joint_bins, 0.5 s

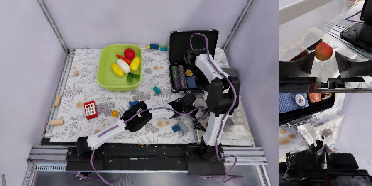R joints 9 113 95 -82 34 14, 314 -344 144, -5 -58 -82, -2 -82 58, 2. L joints -66 166 129 29 61 20, 153 -361 38, -59 -80 -8, -78 59 -23, 78. Camera -182 6 950, 51 2 -86, 1 -100 -2

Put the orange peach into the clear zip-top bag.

128 127 127 129 127 128 0 138 116 126 87 125 154 223
